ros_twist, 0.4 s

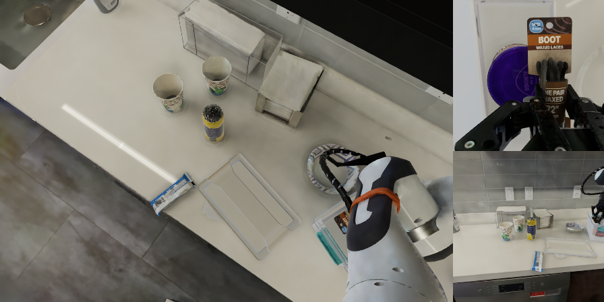R 558 -195 108, 4 16 -99, 66 74 15, 28. Camera 298 95 959, 31 11 -94, 35 -94 1

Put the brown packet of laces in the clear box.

twist: {linear: {x: 0.000, y: 0.001, z: -0.009}, angular: {x: 0.00, y: 0.00, z: 0.00}}
gripper: {position: 0.000}
